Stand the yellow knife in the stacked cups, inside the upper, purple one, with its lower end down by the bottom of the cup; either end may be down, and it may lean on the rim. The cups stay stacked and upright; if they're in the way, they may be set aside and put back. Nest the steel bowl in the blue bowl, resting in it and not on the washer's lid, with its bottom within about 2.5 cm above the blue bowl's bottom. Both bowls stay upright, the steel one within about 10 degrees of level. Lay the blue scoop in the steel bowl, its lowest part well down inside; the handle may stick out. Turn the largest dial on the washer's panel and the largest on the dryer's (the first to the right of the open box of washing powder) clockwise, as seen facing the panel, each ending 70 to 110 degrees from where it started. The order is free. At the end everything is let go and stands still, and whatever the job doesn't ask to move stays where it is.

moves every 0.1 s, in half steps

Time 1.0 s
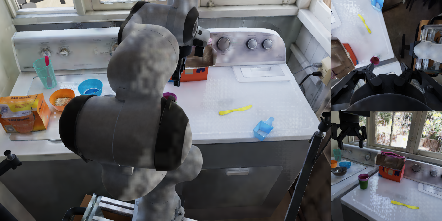C546 R507660442499600501474501403085e478588323

R471510506502488500460
R439520512506474501460
R401536517510462503460
R391544516512456502464
R388552519512454502474
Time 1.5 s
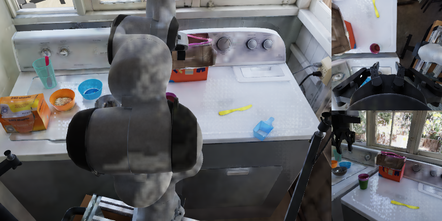C546 R486667445497600508505508400048e483589321

R388556521512454502483
R394562522511458505493
R396566522508460503500
R400572521508462503500
R398574522510464503500
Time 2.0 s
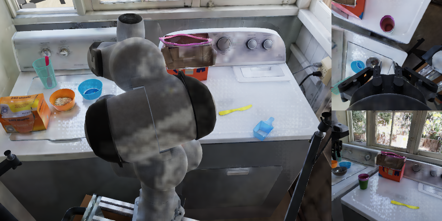C546 R459684450490598515542517411036e489585330

R404580521510464503500
R406582519508464503500
R421570516506470503500
R437556514506476503500
R469526508504488501500
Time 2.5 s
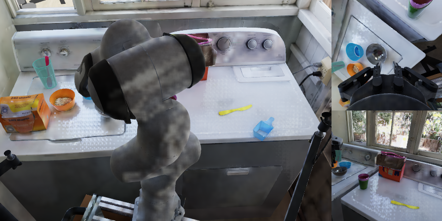C546 R439702454485597518564524426036e487579350

R488508504
R502496502
hold
hold
hold
R501526510
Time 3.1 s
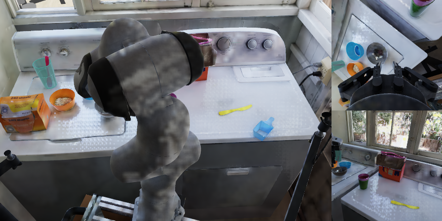C546 R439702454484597518564524427036e486579354

R503552520
R502576528
R500576530
R493558521
R490550513
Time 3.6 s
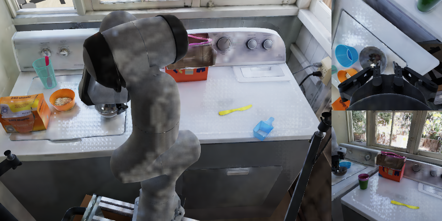C546 R439719459485597518564523427036e480580372

R489536508
R493528507
R495512507500498500464
R496504503500498500464
R498500500500500500467
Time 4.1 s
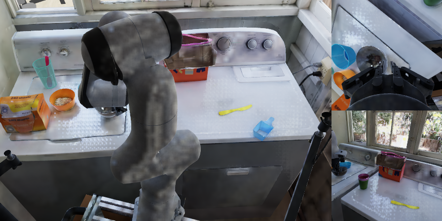C546 R438723460484597518564524427018e478582379

R500500500498500500477
R498500500500500500487
hold
hold
hold
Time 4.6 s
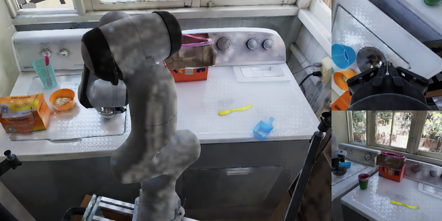C546 R438723460484597518564524427004e478581377

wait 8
R500482500
R500464500
R498432502
R496414503
R466436531
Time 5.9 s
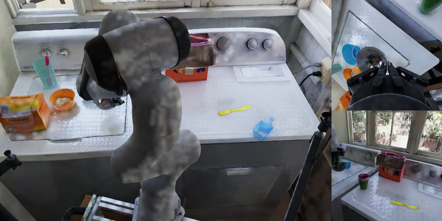C546 R436710462484597518564524427004e481580370

R435468557
R413502576
R418506578
R421496573
R419494571
